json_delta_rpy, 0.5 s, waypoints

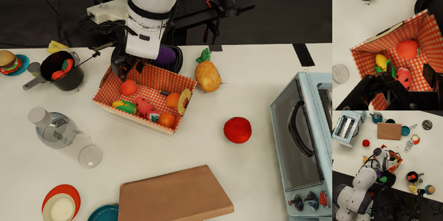R 423 -325 133, -11 -30 -95, -38 90 -24, 56. Camera 806 -366 631, -42 16 -89, 38 92 -2

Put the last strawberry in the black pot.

{"arm": {"position": {"x": -17.9, "y": -20.2, "z": -74.4}, "rotation": {"roll": 25.6, "pitch": 5.4, "yaw": 9.1}, "grip": 0.75}}
